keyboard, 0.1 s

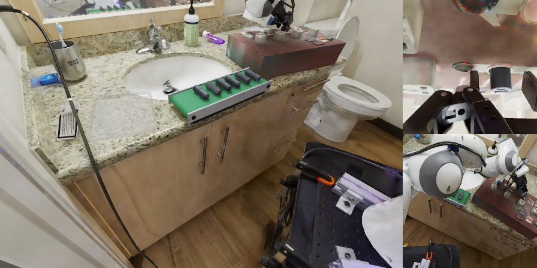R 363 245 924, 62 70 35, -50 0 87, 47. Camera 354, 3 70 71, 100 -4 0

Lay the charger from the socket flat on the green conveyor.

> x1
